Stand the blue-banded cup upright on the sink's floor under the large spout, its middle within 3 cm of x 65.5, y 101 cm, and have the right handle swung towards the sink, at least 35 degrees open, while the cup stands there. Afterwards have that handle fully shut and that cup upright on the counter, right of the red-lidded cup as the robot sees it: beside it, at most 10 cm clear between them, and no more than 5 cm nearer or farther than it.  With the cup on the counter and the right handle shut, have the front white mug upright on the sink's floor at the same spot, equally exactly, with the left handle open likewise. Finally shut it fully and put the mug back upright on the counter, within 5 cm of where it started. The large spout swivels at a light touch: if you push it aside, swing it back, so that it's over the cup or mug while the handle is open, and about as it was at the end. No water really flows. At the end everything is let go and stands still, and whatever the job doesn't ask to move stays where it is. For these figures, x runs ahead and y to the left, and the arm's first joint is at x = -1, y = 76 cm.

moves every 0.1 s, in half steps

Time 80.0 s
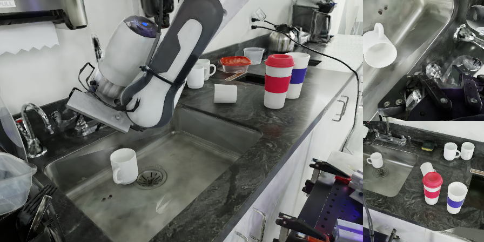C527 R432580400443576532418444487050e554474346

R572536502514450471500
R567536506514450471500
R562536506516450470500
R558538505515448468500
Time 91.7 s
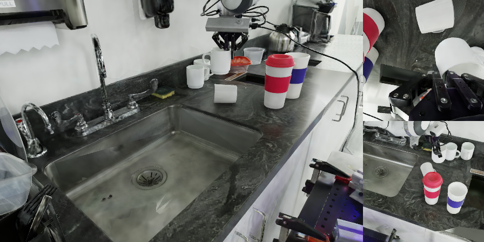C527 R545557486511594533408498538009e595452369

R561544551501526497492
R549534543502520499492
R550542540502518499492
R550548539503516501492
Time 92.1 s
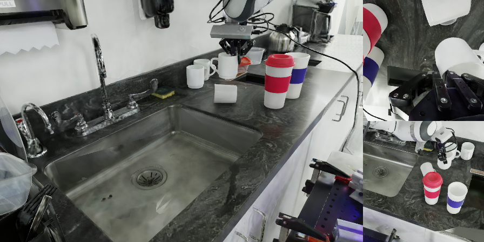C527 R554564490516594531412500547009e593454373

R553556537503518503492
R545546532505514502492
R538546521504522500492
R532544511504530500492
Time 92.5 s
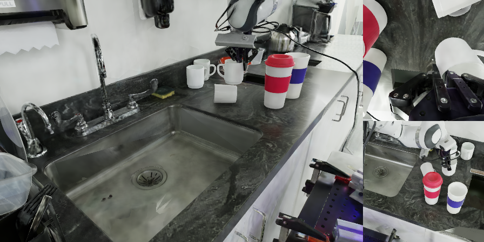C527 R560571493518594530415500553009e591457377

R522534506504526500492
R513530506504522500492
R506526504504518500492
R502522506504514500492
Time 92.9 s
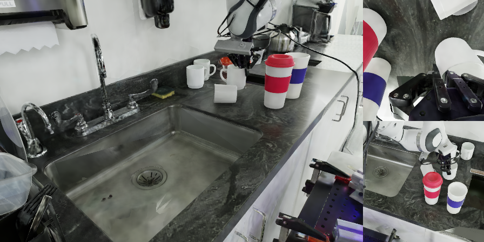C527 R562577492522594527423500563009e589459379

R500520506504510500492
R501518508504506500492
R502518510504504500492
R503518512504504500492
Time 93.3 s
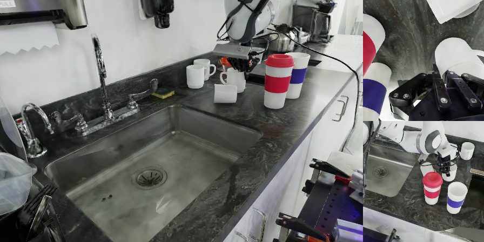C527 R562580492522594526424500565009e587460380

R503518512504504500492
R503512512504504500492
R502506510
R504506509
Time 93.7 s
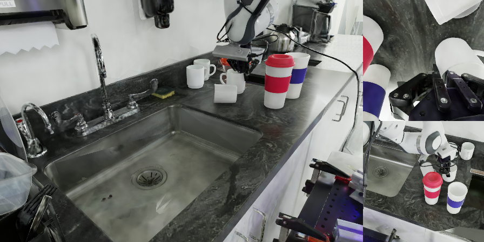C527 R562581492522594526425500566009e587461380

R504506509
R504506509
R504506509
R503506507
R503506503
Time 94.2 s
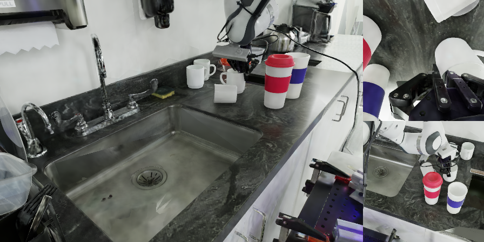C527 R562581493522594527425498567009e586461380

R503506501
R502506499
R502506499
R502506499
R502506499500500500518
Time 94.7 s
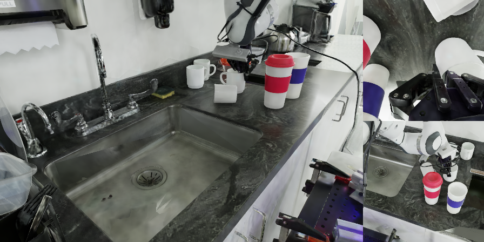C527 R562581493522593528426498567009e586461380

R502506499500500500518
R502506499500500500517
R501502497500498500508
R500496496
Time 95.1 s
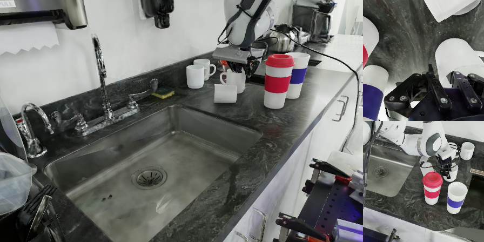C527 R563583494523593528426498567026e585462381

R500492496
R500492496
R500492496
R500492496
R502492495
R502494495
R501468491500500500524
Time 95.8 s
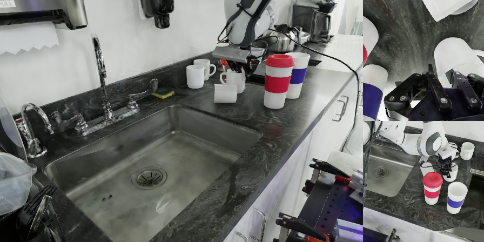C527 R562582494522593529426497567028e586461380

R500444489497500499524
R495404481497500499521
R491374471497500497512
R477362453
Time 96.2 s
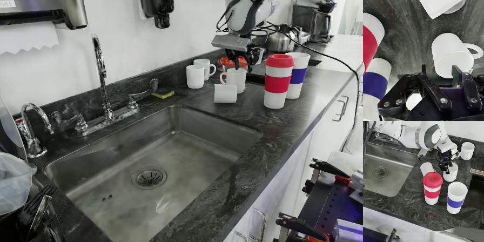C527 R561572493521593529426496567050e589458377

R467362438
R465384434
R467406438
R483444457
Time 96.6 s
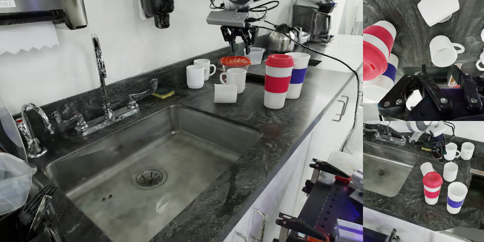C527 R554551484521594529424497565050e597451367

R495476476
R504498488
R507506495
R507508495
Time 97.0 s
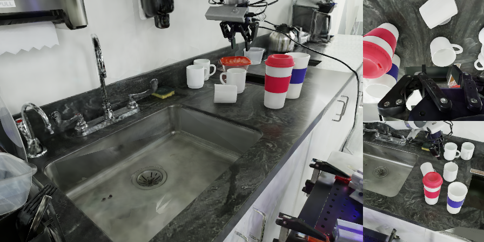C527 R554549482521594528424497565050e598450365

R506504498
R502504499
R500502500
hold
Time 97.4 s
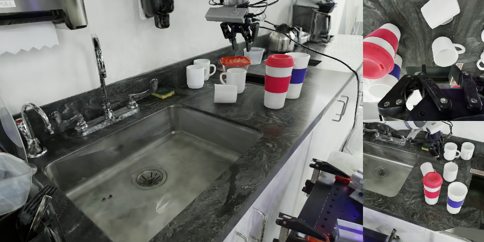C527 R554549481522593528425498567050e598450365

hold
R500500504
R500500504
R500500504
R500500504
R500500504
R500498504
R500498504
hold
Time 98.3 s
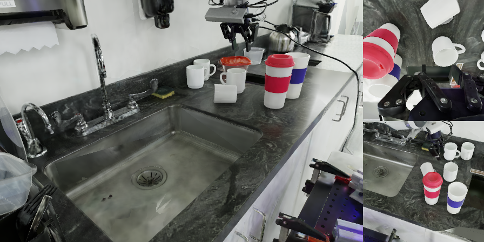C527 R554550482523593528426498567050e598450365

hold
hold
hold
hold
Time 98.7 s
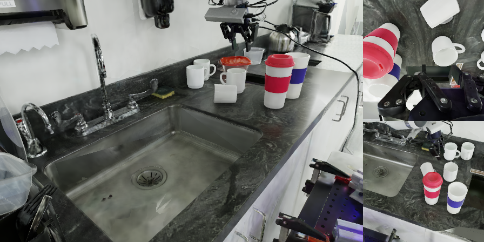C527 R554550482523593528426498567050e598450365

hold
hold
hold
hold
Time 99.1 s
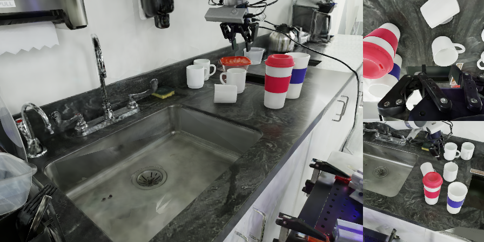C527 R554550482523593528426498567050e598450365

hold
hold
hold
hold
